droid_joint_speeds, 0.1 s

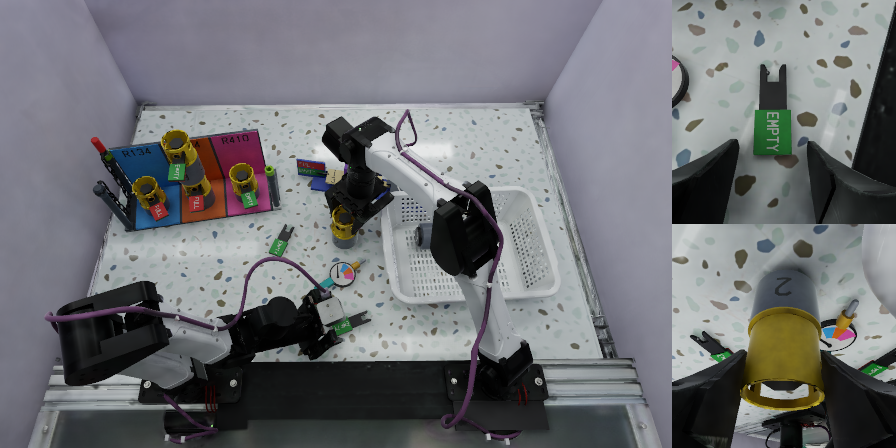R joints 36 132 121 -79 1 82, 336 -11 89, 0 1 -100, -72 -69 -1, 56. L joints -67 79 8 43 1 1, 113 20 28, 31 -83 -46, -93 -36 0, 57. Camera -165 19 967, 49 -1 -87, -1 -100 0

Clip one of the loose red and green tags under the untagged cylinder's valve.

[0.00, 0.00, 0.00, 0.00, 0.00, 0.00, 0.51, 0.04, 0.25, 0.01, 0.22, 0.04, 0.01, 0.32]
